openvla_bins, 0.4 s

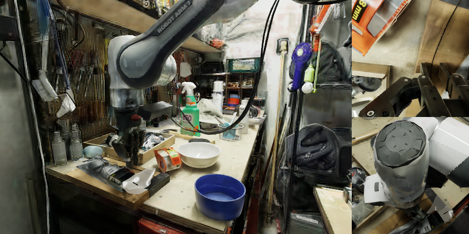R -128 135 552, 3 98 19, -34 19 -92, 23. Camera 273, -1 -98 -19

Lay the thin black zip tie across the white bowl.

129 134 129 128 128 128 65
